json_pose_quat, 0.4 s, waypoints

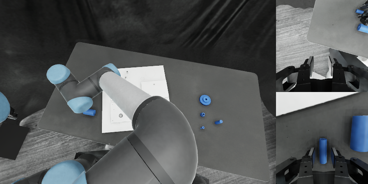R 340 361 27, 0 0 -100, -100 -1 0, 30. L 164 506 268, 0 0 -100, 26 -96 0, 29. Camera 143 26 758, 37 7 -93, 18 -98 0
{"right": {"position": [0.340, 0.361, 0.027], "rotation": [0.003, -0.709, 0.705, 0.000], "gripper": 0.030}, "left": {"position": [0.164, 0.506, 0.268], "rotation": [0.001, -0.991, -0.133, 0.002], "gripper": 0.029}}

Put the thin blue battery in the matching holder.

{"right": {"position": [0.341, 0.359, 0.025], "rotation": [0.001, -0.709, 0.705, 0.000]}, "left": {"rotation": [0.002, -0.991, -0.133, 0.002]}}
